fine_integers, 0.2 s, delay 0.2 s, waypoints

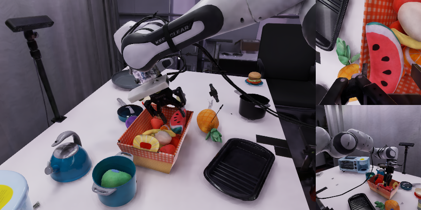R 639 -107 98, -49 -5 -87, 86 9 -50, 70. Camera 503 503 511, 27 -82 -50, -95 -31 0
63938,-10689,9750,-18356,-20352,5349,6964

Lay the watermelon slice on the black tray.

63019,-10461,8920,-18433,-20449,5217,6978
